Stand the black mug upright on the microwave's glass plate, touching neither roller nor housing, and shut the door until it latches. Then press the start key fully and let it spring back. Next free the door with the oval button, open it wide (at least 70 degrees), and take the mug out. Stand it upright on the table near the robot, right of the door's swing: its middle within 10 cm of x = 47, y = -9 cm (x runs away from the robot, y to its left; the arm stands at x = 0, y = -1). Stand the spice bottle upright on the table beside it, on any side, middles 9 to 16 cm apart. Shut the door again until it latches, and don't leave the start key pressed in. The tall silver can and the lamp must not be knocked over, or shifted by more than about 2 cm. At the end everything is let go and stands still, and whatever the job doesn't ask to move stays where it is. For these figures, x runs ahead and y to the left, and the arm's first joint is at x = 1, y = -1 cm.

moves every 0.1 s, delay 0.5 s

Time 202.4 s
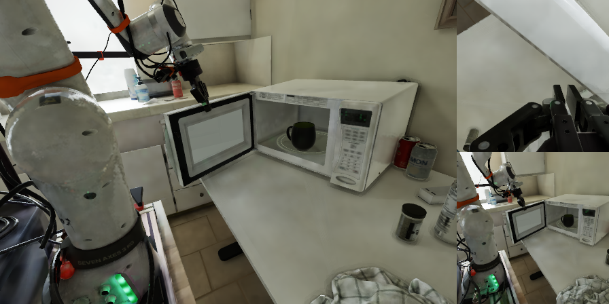C524 R480546447533594496510501599015e432438341

R580514488501486479506
R571519501502487480500
R563525514502487482500
R559529523502486484500
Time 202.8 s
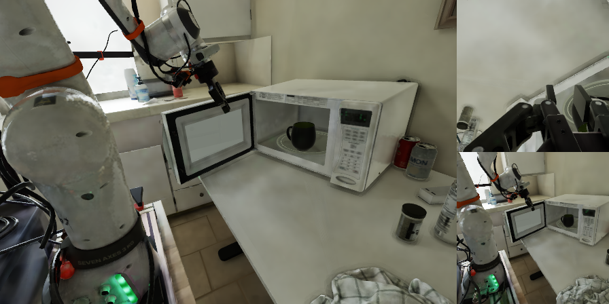C524 R505547439547588498504500600032e434438342

R561532536501485484500
R565535545500485484500
R563537548497486486500
R560540551496486487500
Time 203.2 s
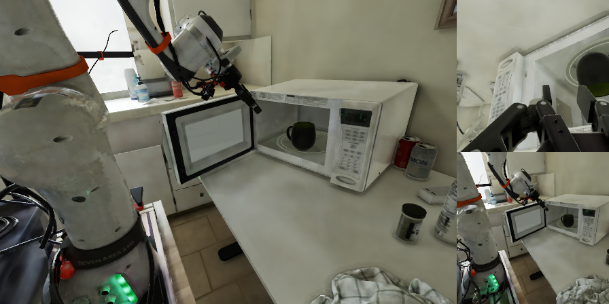C524 R529549437567574504493502600035e444440345

R550538547495488490500
R541535542495489491500
R527528533496491493500
R518522526496492495500
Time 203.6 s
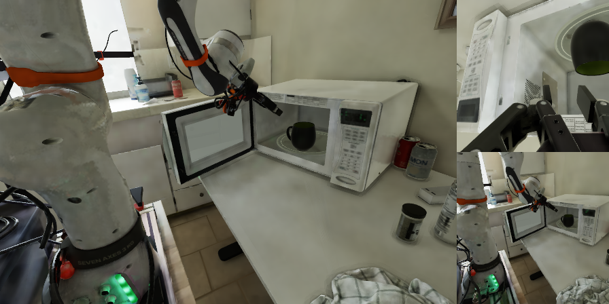C524 R545554445578561512481505598035e460444350

R508515517497494497500
R502511511497495498500
R498508506497495499500
R496507503497495499500
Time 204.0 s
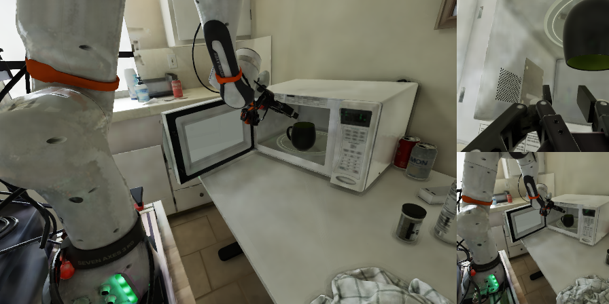C524 R561561456583553516474511596035e476454357

R495507502497495500500
R495508501497495500500
R495508500497496500500
R495507500498497501500
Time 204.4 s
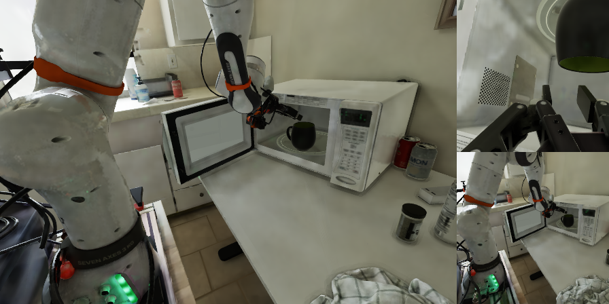C524 R564564460584551517473511596035e481458360

R495505499498498501500
R496502499
R498500498
R499499498
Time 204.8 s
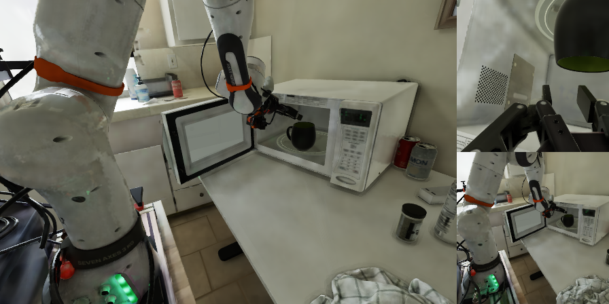C524 R564564461585550518472513595035e481459361

R499498498
R499497498
R499497498
R499497498
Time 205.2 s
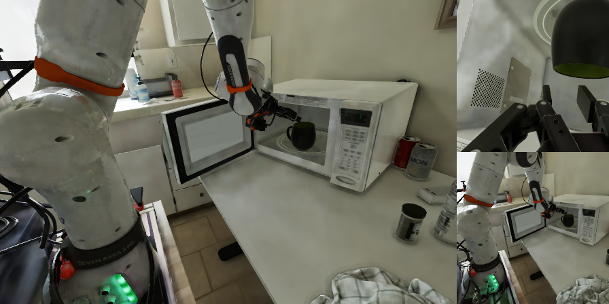C524 R563566461584551519470515594035e481459361

R500497498
R500497498
R500498499
hold
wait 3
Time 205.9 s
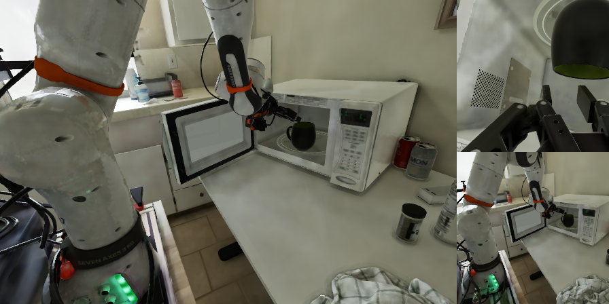C524 R563565461584551519469515594035e481459361

R508505501
R516509503
R526514507
R533519512
R533521516
R530523517
R526523517
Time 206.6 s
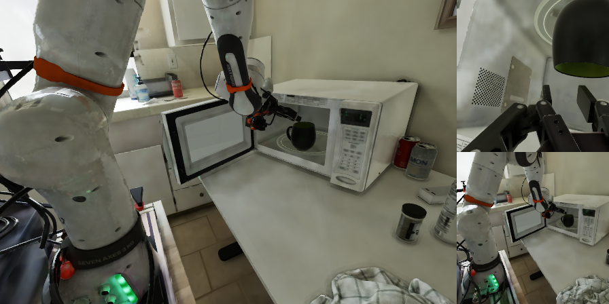C524 R563565460584551519470515594035e482459361

R523521517
R521520516
R520519516
R519518515
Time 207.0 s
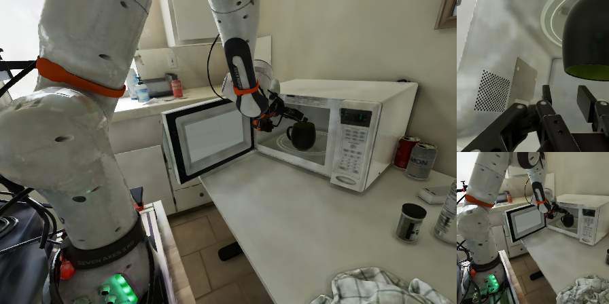C524 R571568460584551518471515595035e485462362

R518518514
R515515513
R511512512
R508509512
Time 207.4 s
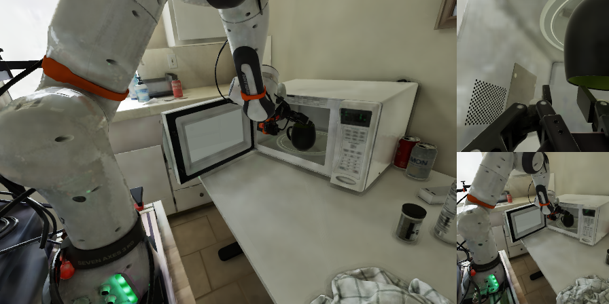C524 R575572461584551518471515595035e488466363

R507508511
R506507511
R506507510
R505507509
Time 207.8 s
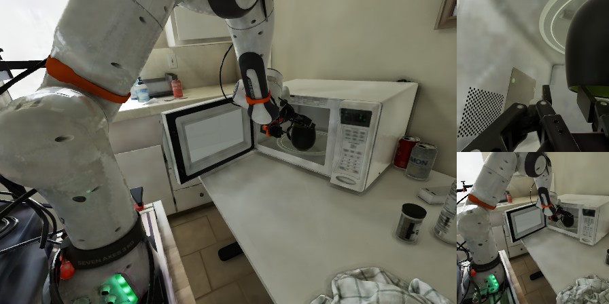C524 R578575462584552518471515595035e490469364

R503506507
R502503505
R501500503
R500498501
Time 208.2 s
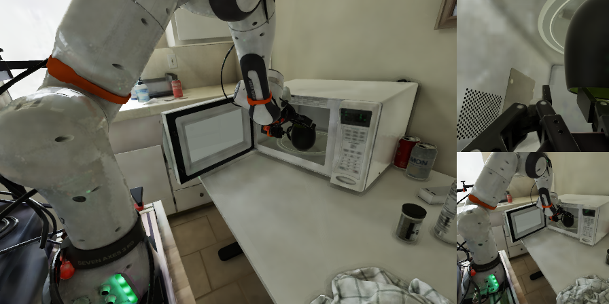C524 R579575463584551518470515594035e491471365

R499497499
R499498498
R499498498
R499498498
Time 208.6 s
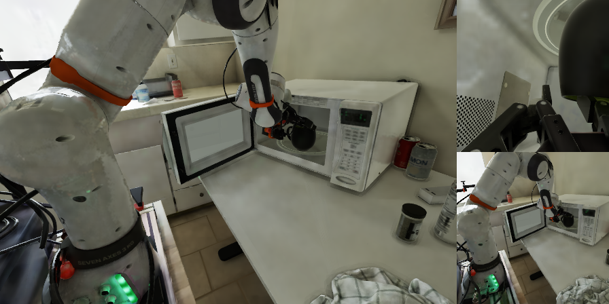C524 R580577465584552519470515594035e493473366

R499498498
R499498498
R499498498
R499498498
R499498498
R499498498
R499499498
R498499498
R498500498
R498500497
R499500498
R499500498
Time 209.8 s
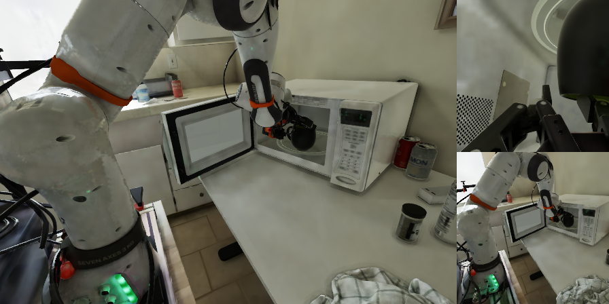C524 R580577465584551519470514594035e493473366

hold
hold
hold
hold
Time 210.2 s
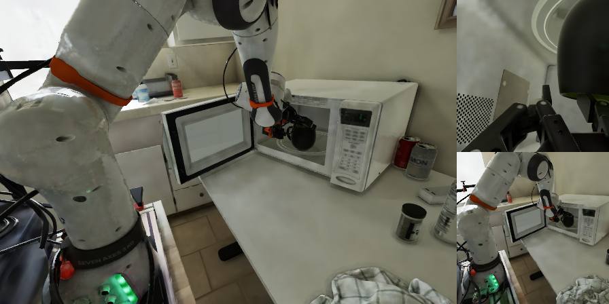C524 R580577465584551519469515594035e492472366

hold
R501500499501500500465
R501500499501500500465
R500500500501500500467
R500500501501500500478
R499500501501500500488
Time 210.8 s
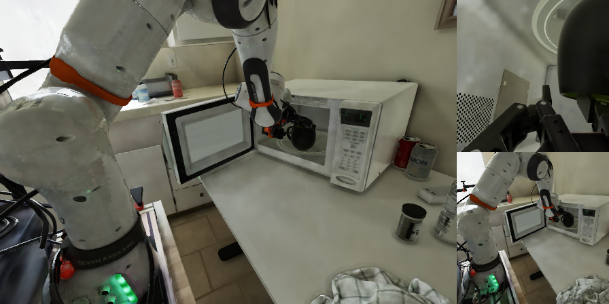C524 R579576465584551519469515594034e492472365

R499500501501500500494
R499500501501500500494
R499500501501500500494
hold
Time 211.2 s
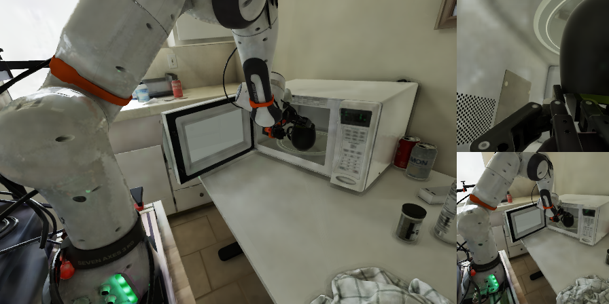C524 R580577464584551519470515594006e492472365

hold
hold
hold
R500494501
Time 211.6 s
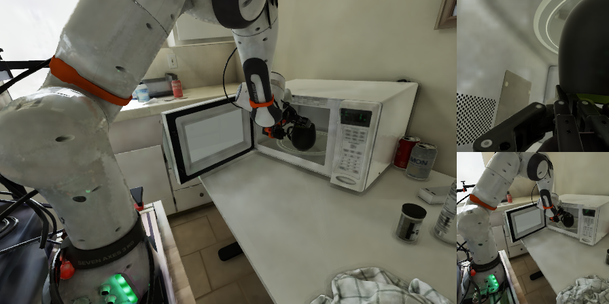C524 R580577464584551519470514594006e492472365

R499489501
R488486491
R478484482
R467481470
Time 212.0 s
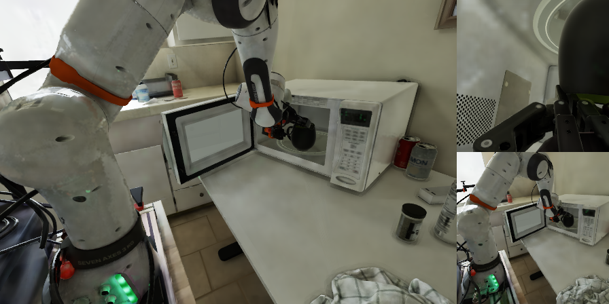C524 R579577464584551519470514594006e492471365

R460479462
R451479450499504499494
R444479441499507498494
R441478433499510498494
R440476427499512497494
R451477418499515496494
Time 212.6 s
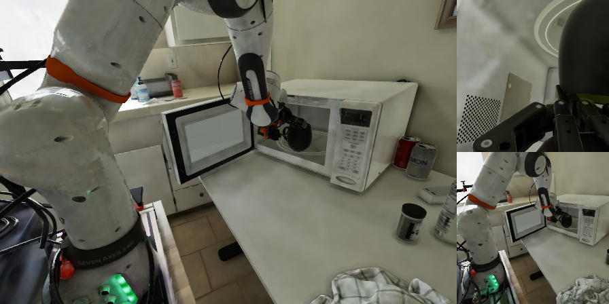C524 R570576458583553520469513594006e487464362

R462478411499518495494
R481482405499520495494
R494486403499521495494
R504488404499521495494
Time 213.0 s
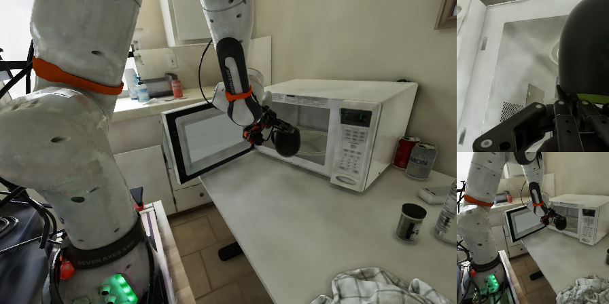C524 R551576442582555514476512596006e476454357

R510491405499522496494
R512492407500522496494
R512493409500522496494
R511493411500521496494
